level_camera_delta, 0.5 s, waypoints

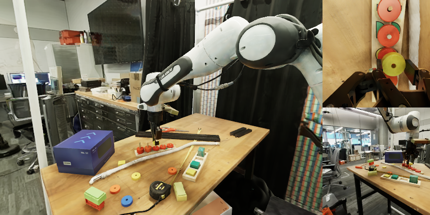R -38 372 745, -1 100 0, 29 1 -96, 36. Camera 432, -1 25 97, 100 3 0

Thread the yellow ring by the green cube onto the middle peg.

R497506503500499500465
